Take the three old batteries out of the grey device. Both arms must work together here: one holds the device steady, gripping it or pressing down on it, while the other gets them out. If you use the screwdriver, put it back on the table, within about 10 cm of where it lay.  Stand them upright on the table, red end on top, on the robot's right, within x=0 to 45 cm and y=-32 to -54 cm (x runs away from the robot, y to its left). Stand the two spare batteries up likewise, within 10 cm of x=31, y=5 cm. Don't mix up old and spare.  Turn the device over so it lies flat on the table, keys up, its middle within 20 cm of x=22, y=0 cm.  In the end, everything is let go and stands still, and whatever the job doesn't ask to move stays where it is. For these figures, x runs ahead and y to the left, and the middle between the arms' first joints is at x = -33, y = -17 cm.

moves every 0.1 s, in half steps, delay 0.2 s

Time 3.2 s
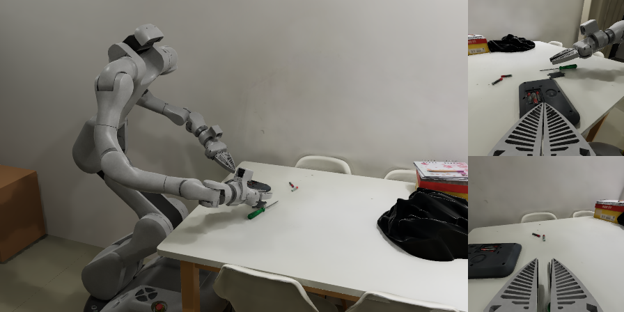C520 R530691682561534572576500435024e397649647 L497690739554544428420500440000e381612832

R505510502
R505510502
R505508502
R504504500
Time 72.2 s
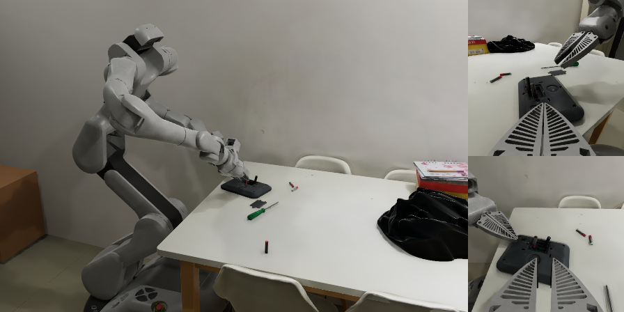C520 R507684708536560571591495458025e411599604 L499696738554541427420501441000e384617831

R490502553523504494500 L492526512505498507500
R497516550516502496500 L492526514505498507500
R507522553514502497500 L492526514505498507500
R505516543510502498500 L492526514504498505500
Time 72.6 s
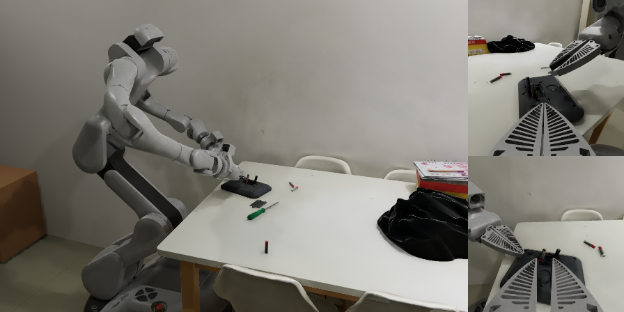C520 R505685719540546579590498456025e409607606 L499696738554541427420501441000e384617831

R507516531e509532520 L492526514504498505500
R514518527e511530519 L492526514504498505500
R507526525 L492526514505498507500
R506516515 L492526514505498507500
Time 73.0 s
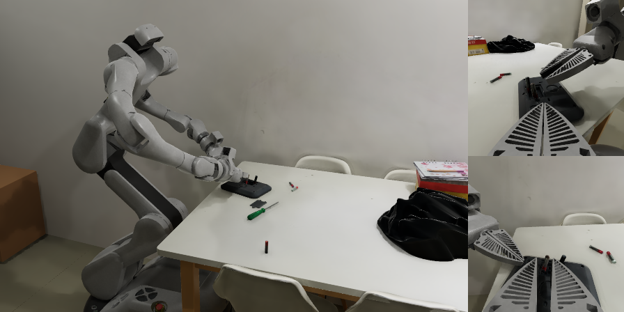C520 R507688726542541581589499455025e412613610 L499696738554541427420501441000e384617831

R510508511 L492526514505498507500
R510508511 L492526514505498507500
R510508511 L492526514505498507500
R508504505 L492526514504498505500
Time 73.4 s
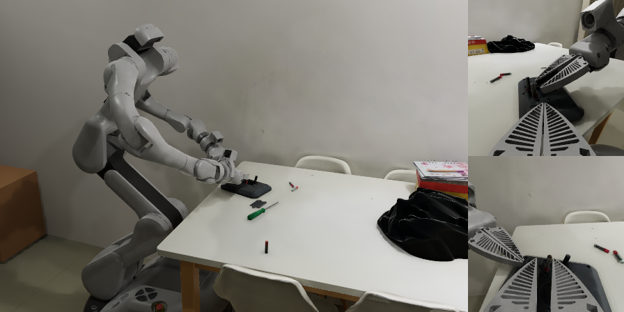C520 R508691730541541581589500455025e414616612 L499696738554541427420501441000e384617831

R508502505 L492526514504498505500
R509504507 L492526514505498507500
R507504508 L492526512505498507500
R507504508 L492526512505498507500
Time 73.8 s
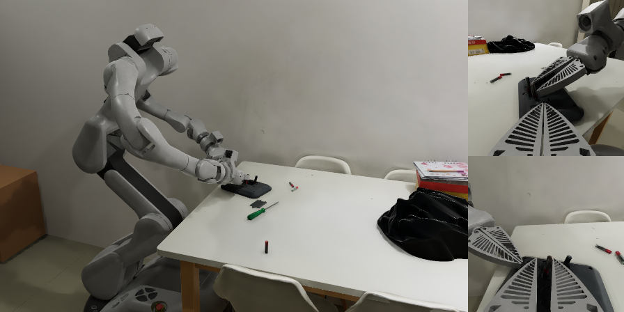C520 R509692731541541581589500455025e415617613 L499696738554541427420501441000e384617831

R507502508 L492526514504498505500
R506500504 L492526514504498505500
R504500500 L492526514505498507500
R506500498 L492526512505498507500
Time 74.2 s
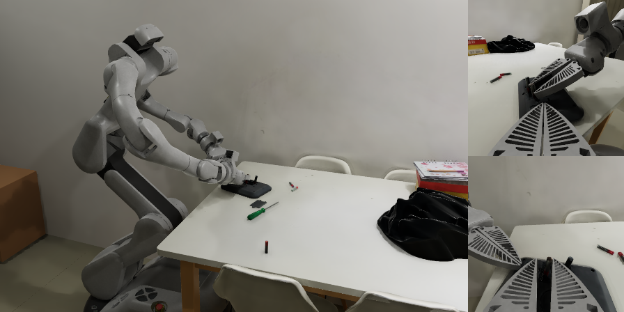C520 R509693733541541581589499455025e416618614 L499696738554541427420501441000e384617831

R506498498 L492526512505498507500
L492526514504498505500
L492526514504498505500
L492526514505498507500
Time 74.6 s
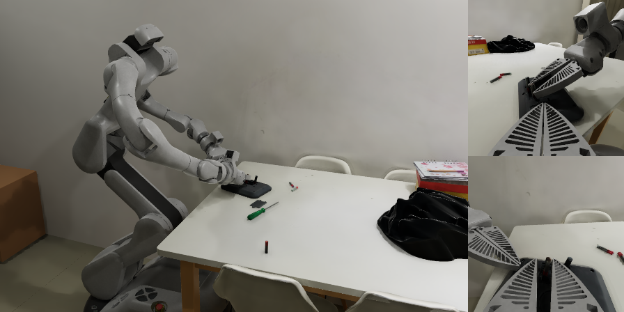C520 R510693733541541581589499455025e416618615 L499696738554541427420501441000e384617831

L492526512505498507500
L492526512505498507500
L492526514504498505500
L492526514504498505500
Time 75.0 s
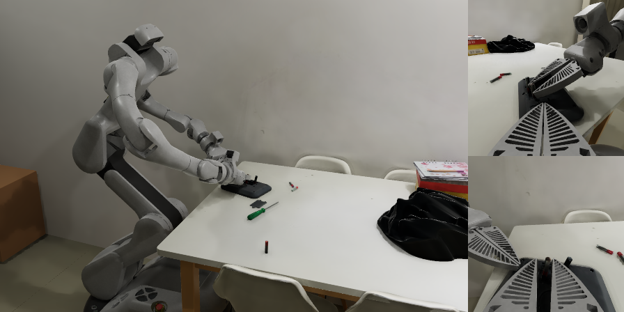C520 R510693733541541581589500455025e416618615 L499696738554541427420501441000e384617831

R500500500502500499475 L492526514505498507500
R500500500502500499475 L492526512505498507500
R496502501500498500492 L492526512505498507500
R496502501500498500493 L492526514504498505500
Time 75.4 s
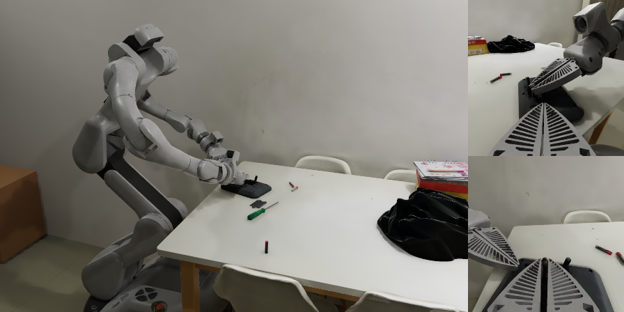C520 R510693733542541581589499454008e416618615 L499696738554541427420501441000e384617831

R496502501500498500492 L492526514504498505500
L492526514505498507500
L492526514505498507500
L492526514505498507500
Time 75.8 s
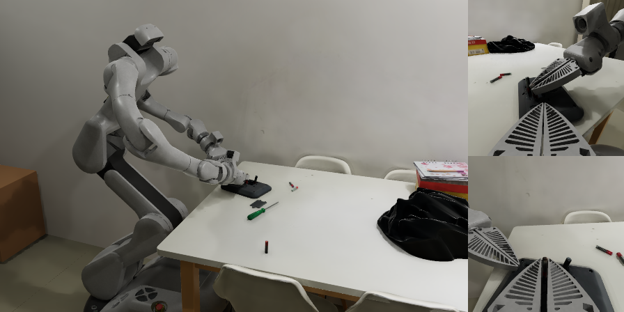C520 R510693733541541581589500455008e416618615 L499696738554541427420501441000e384617831

R498484501 L492526514505498507500
R498466501496500501492 L492526514504498505500
R498448484488502507492 L492526514504498505500
R501444463479502512492 L492526514504498505500
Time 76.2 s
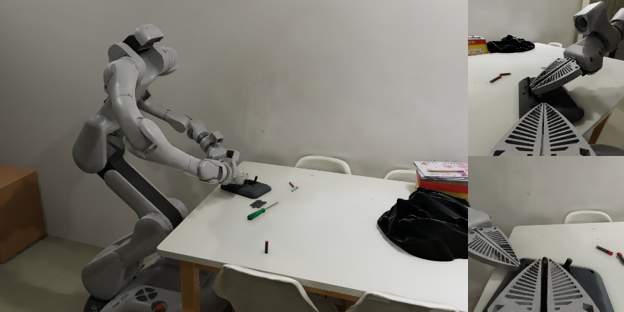C520 R510693733541541581589499455008e416618615 L498696738554541427419501441000e384617831

R506466436474502512492 L492526514505498507500
R506486423474502510492 L492526514505498507500
R502498418476502511492e491464482 L492526514505498507500
R502498448485502506492e492482490 L492526514505498507500
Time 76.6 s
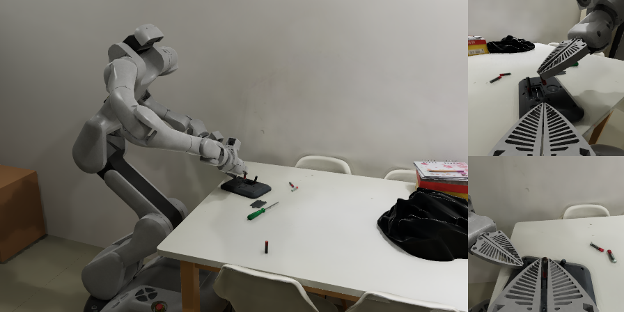C520 R508685725537555575589501455008e417607609 L498696738554541427419501441000e384617831

R500502449486502507492 L492526514505498507500
R495504436481502511492 L492526514504498505500
R499502422474502512492 L492526514504498505500
R503496450483502506492 L492526514505498507500
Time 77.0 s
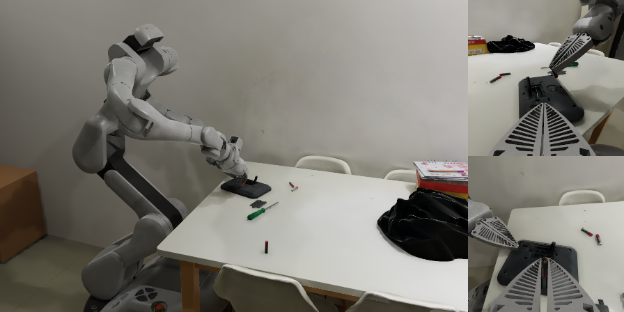C520 R508686715534565568589501454008e416602606 L498696738554541427419501441000e384617831

R501496451486502507492 L492526514505498507500
R498500437481502511492e508484497 L492526514505498507500
R501500421476502511492e513482500 L492526514505498507500
R497504450486502507492 L492526514505498507500
